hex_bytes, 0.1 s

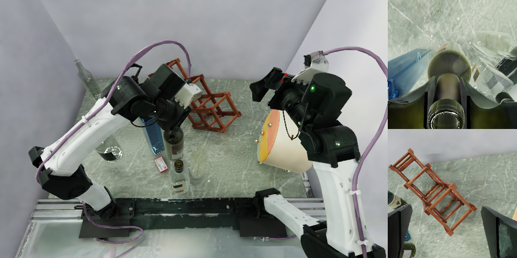R 237 423 406, -15 21 96, 95 30 8, 87. L -44 539 343, 41 83 39, 67 2 -74, 28. Camera 854, 3 85 52, 100 -4 0

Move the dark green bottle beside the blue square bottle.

8008008008008008000007A27D57B082680B7D7FFF
